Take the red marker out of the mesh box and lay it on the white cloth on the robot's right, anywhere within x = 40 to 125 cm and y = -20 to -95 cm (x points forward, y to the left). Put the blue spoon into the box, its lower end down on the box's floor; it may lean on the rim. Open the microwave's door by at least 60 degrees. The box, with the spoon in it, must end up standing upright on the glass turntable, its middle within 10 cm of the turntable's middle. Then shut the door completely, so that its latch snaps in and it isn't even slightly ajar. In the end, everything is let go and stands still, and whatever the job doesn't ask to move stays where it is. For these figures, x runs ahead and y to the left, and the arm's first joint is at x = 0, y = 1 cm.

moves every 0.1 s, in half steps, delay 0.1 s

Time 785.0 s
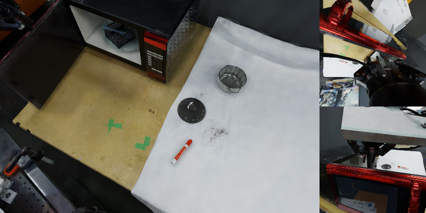C565 R382634387548586516492486599026e357518275

R381516493497568528500
R418568484492562525500
R466618476487550519500
R499644473484542515500
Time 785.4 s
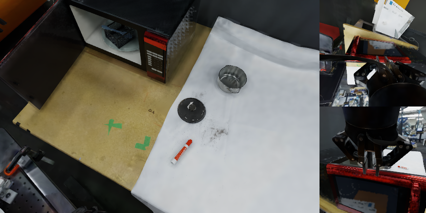C565 R365640382539592499521492597026e353522278

R513626481489532512500
R514598491493526511500
R504558505498520510500
R497530515503516510500
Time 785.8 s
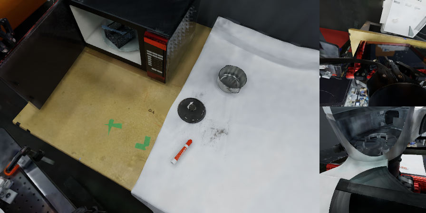C565 R367659375537592486532502595026e350529286

R494508521505514509500
R495496522506512508500
R495492522506510508500
R496490521508510507500
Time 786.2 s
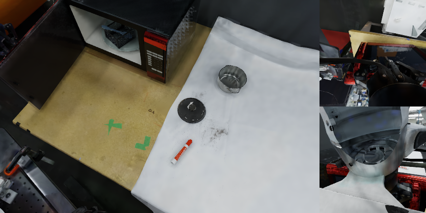C565 R367661375536592485533503594026e350532287

R497490518506510508500
R497490518506510508500
R498492517507508505500
R500494513505506503500
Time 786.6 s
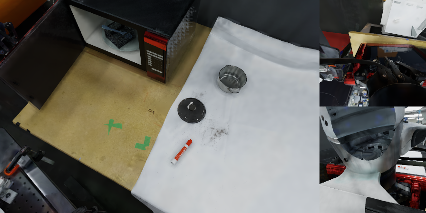C565 R367661377534593485535502594026e351532288

R498496507
hold
hold
hold
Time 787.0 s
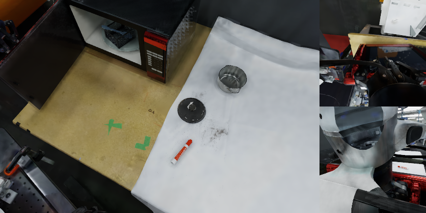C565 R367660378532594486537501593026e351532288

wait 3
R502500496
R520500489500502500500
R537500483500504500500
R563500470500492500500
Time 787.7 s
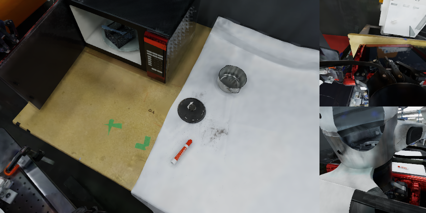C565 R367661378532594486538501593026e352531288

R580496459500478500500
R612492448500454500500
R636488439497436500500
R662486436497426500500
